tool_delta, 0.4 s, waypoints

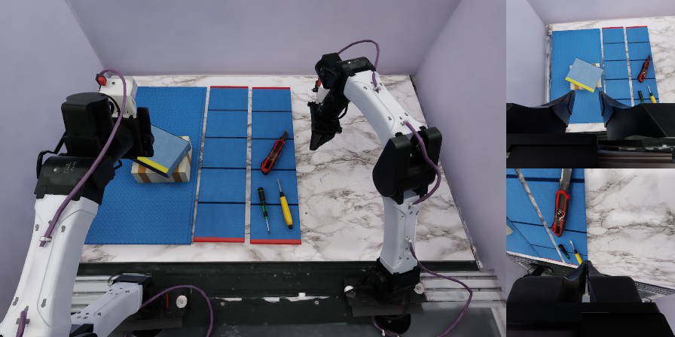R 174 717 488, -23 97 0, 97 23 0, 0. L -257 554 396, 3 54 84, 100 1 -4, 48. Camera 851, 0 87 49, 100 0 0

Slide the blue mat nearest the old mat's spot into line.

R501497505502499501500 L500500500500500500501
